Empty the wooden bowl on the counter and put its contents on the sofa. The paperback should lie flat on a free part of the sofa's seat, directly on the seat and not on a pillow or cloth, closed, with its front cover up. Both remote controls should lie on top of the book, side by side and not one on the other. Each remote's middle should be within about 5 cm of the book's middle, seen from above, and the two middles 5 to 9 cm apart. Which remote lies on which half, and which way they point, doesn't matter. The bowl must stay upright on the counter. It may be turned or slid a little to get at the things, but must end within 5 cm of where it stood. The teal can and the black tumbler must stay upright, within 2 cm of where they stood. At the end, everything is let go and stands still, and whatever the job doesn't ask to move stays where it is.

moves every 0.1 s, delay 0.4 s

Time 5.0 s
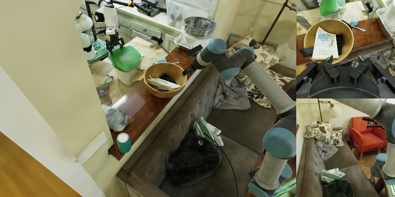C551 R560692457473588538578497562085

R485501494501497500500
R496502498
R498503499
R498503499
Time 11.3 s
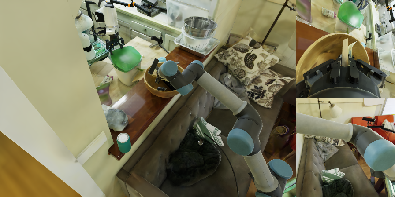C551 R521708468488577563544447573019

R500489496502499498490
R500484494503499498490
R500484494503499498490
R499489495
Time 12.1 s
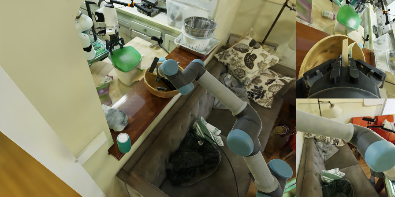C551 R521702466488575565542444571019

R501487494503499498490
R502488494504499499490
R503488494505499499490
R505483493506499499490
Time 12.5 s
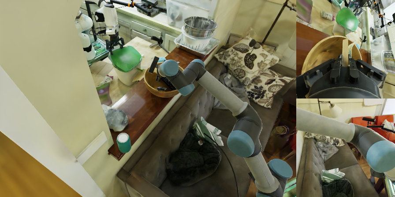C551 R521698465489572569541440569019

R506484493506499498490
R507484493507498498490
R508484493507498498490
R509484493508498499490
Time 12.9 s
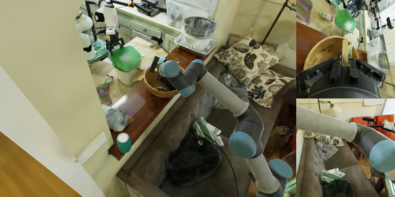C551 R522694463490568572539436566019

R506488494505499500490
R507488494506499499490
R507486494506499499490
R510484493508499499490
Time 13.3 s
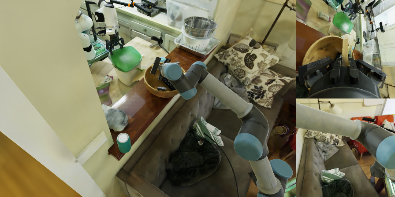C551 R525689462490563577536430561019

R507487494505499500490
R507488494506499499490
R507487494506499499490
R510484493508499498490
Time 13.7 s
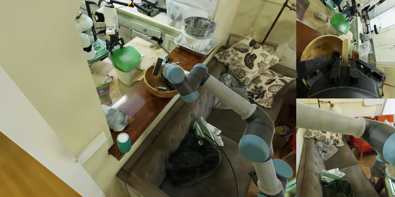C551 R527685460490557582534425556019

R507487495505499499490
R504492496503499500490
R500497498
R500498498
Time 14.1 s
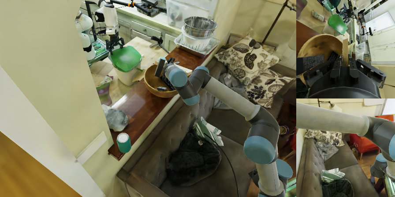C551 R530682459490551586533420551019

R500498498
R500498498
hold
hold
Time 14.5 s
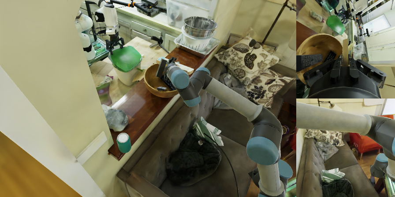C551 R531680458490548587532419548019

hold
R513498510500503500490
R550495538501511501490
R604490572502521503490
R587492558502518503490
R618491564503523503490
R652492564504529503490
R638493557504526503490
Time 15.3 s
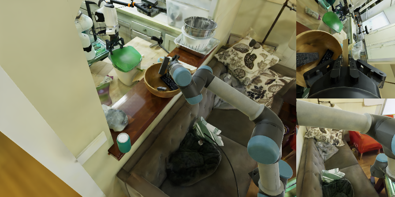C551 R541678465496547588536418545019

R646493540505527503490
R655497525505529503490
R639498520504526503490
R619499503504522502490
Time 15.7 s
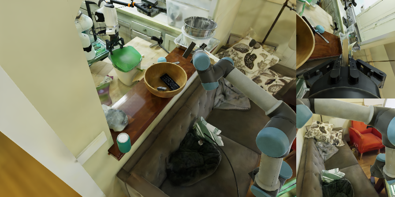C551 R587675489521544587551419529019

R600501495504519502490
R603502493504520501490
R547500495502510501490
R513500499
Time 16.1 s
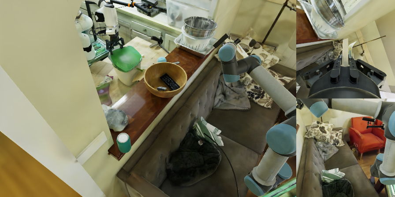C551 R635674497546541579559420507019

R502501501
hold
hold
hold
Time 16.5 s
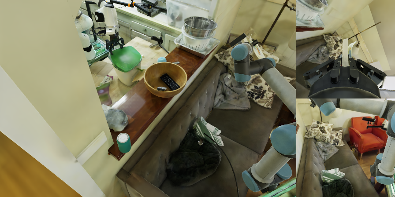C551 R662674495559539571560420494019

hold
R502507505
R508524517498504501490
R517551534496509502490
R528581551494515503490
R540608560494519503490
R554632563493524503490
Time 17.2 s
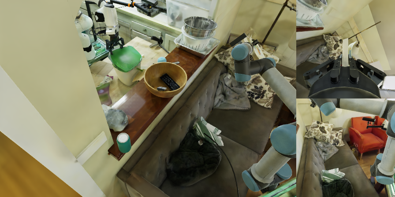C551 R663675496559539570560420493019

R539592540496516502490
R548605536495518501490
R560627531495521500490
R554615527495520500490
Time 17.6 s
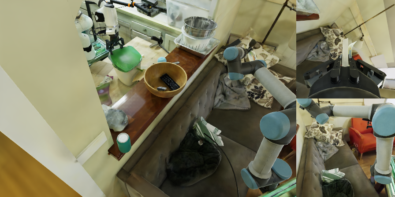C551 R674705513570545556561422487019

R560622516496520500490
R569637504495522499490
R563624502496520498490
R562624488495519497490
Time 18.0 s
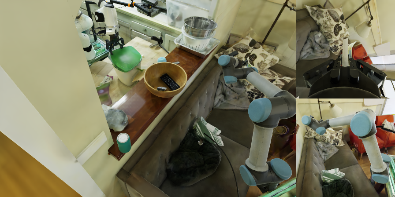C551 R693747527580549534558422476019

R567633473496520496490
R559618475496518497490
R554612464496517496490
R553614453496517495490
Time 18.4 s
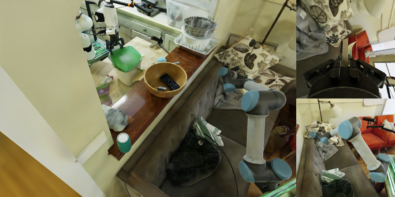C551 R715789529586549511550420467019

R546601457496514495490
R539588453497512495490
R534582450496511496490
R540600435496514495490
